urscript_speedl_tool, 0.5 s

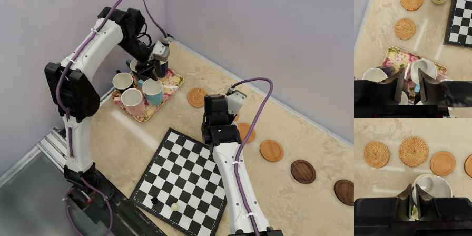R 154 662 286, 37 71 59, 83 3 -55, 10. L -79 600 464, 67 71 -19, -30 3 -95, 34. Camera 762, -1 91 42, 100 1 0

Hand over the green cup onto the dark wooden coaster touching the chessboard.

speedl(in_tool([0.120, 0.039, -0.104, 0.04, 0.07, 0.00]), a=5) # right
rq_move(255) # right
speedl(in_tool([0.000, 0.000, 0.000, 0.00, 0.00, 0.00]), a=5) # left
rq_move(154) # left
